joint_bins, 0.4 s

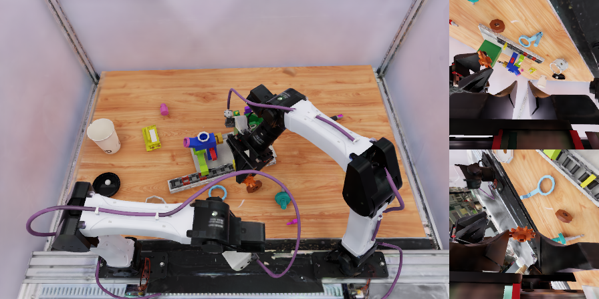R joints 36 104 92 -69 -41 -3, 204 -19 181, -30 60 -74, 58 -51 -64, 59. L joints -92 87 78 -80 -32 49, 103 63 206, 51 -3 -86, -54 77 -35, 24. Camera -179 3 955, 51 4 -86, 1 -100 -4

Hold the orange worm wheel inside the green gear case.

127 127 127 129 129 128 52 118 154 126 156 85 116 70
